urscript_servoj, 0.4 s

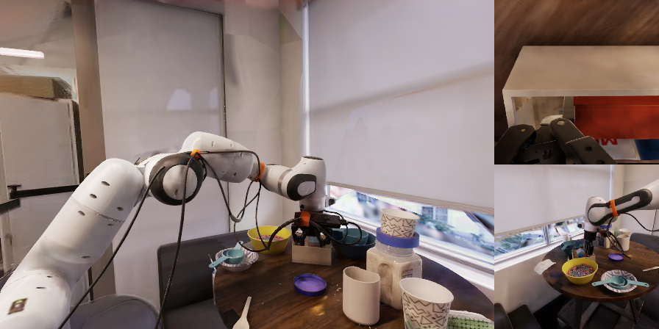R joints 7 35 0 -75 7 116 -46, 744 113 34, 8 13 -99, -77 63 2, 60. Camera 172 -554 407, 43 90 -7, 90 -44 -2
servoj([0.1183, 0.6136, -0.0043, -1.3127, 0.1240, 2.0234, -0.7990])
rq_move(78)

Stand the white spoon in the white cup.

servoj([0.1273, 0.5977, -0.0145, -1.3472, 0.1149, 2.0544, -0.7989])
rq_move(34)
